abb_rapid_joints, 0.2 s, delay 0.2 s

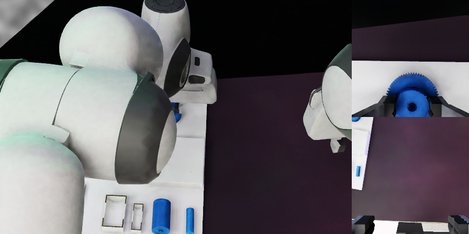R joints 0 -37 -1 -159 -1 119 45, 325 -255 303, -4 0 -100, -1 -100 0, 78. L joints -24 50 2 -91 -2 141 35, 642 -4 31, 0 0 -100, -19 -98 0, 33. Camera -113 78 968, 61 -8 -79, -13 -99 0
T_ROB_R: MoveAbsJ [0.1,-37.4,-0.9,-158.8,-0.7,119.3,45.4], vmax, fine, tool0;
T_ROB_R: g_MoveTo 78.0;
T_ROB_L: MoveAbsJ [-23.6,49.9,2.3,-90.8,-2.3,140.7,35.4], vmax, fine, tool0;
T_ROB_L: g_MoveTo 33.2;

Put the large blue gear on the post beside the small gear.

T_ROB_L: MoveAbsJ [-22.1,45.0,2.3,-94.3,-2.1,139.4,36.8], vmax, fine, tool0;
T_ROB_L: g_MoveTo 0.0;
